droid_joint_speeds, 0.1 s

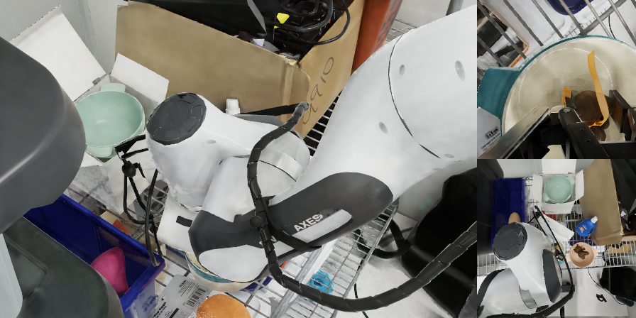R joints -11 53 9 -90 -29 137 -130, 666 -75 34, -6 -22 -97, -54 -81 21, 37. Camera 352 328 872, 38 -50 -78, -80 -60 0

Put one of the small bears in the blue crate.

[-0.04, -0.41, 0.16, -0.05, 0.10, -0.39, -0.07, 0.85]
